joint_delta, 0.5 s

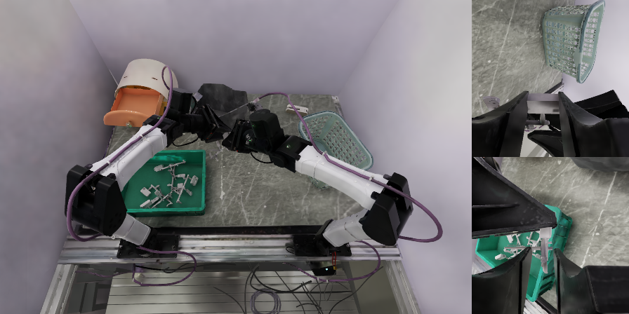R joints 46 85 68 -12 1 42, 300 31 235, 62 61 -49, 30 -77 -57, 29. L joints -22 89 71 -20 31 -59, 341 43 239, 43 -74 -52, 12 -52 84, 36. Camera -125 37 852, 51 -4 -86, -1 -100 4

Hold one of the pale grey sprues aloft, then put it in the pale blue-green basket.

R500500502496499498471 L503503507501504500464
